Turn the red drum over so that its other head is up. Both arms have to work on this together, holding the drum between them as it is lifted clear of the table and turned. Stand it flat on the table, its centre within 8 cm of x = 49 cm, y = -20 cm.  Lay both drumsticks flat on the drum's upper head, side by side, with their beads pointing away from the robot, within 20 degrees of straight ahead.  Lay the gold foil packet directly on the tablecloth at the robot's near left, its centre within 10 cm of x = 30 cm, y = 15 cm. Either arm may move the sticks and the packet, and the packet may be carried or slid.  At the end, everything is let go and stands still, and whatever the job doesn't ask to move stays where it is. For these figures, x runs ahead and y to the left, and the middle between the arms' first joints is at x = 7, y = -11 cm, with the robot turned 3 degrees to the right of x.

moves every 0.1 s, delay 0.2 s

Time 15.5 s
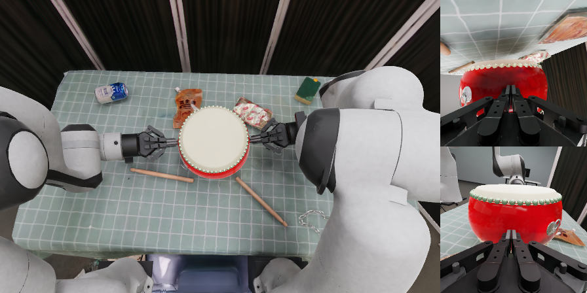C569 R530687330404526491488489599001e555573277 L466689328595527517486487598001e424565268

R455499486491493496499 L549482471489510499499
R459497486494493500499 L549481471492510496499
R463497486496493502499 L548481473495510495499
R467496487497493504499 L546481474496510494499
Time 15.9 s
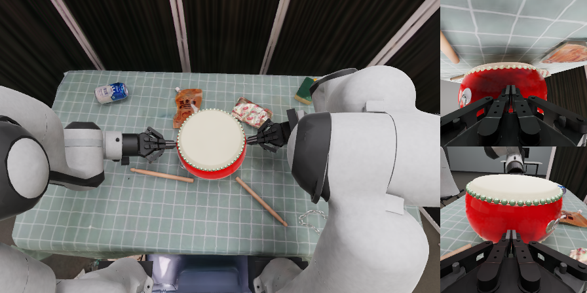C569 R529692330408537491490498599001e552572276 L464694328591539515485496599001e425564266

R470497489497493504499 L543483476497509493499
R474498492498494504499e485505504 L538485478497508494499
R479500494498494503499e485506505 L533488480497507495499
R485502496499495502499 L526491482498506496499
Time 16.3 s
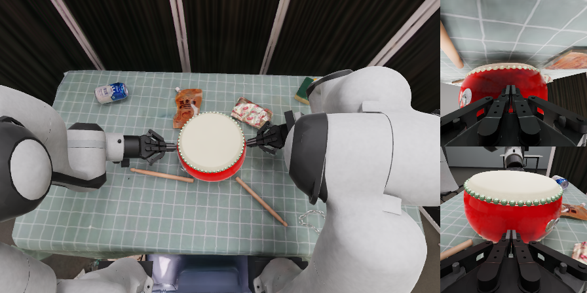C569 R529695330409540491490499599001e551572276 L464696327590541515485497599001e426564266

R491503499499496501499 L520492484498505496499
R494501501500497501499 L517492486498504496499
R497501502 L513494487498504497499
R503501503500498501499 L507495486498503498499
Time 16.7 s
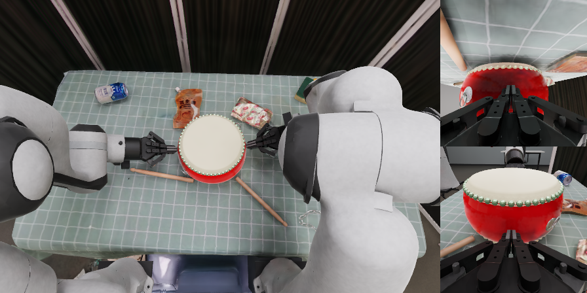C569 R530697329410542490489501599001e550573277 L465698325589542514486498599001e426564266

R508501504501498500499 L501496486498503499499
R508501504 L501496486498503499499
R512499505 L497494486498503499499
R515498505 L493493486498503499499
R517496506e496507507 L491491486498503499499
R519496505e496507507 L490490487498502499499
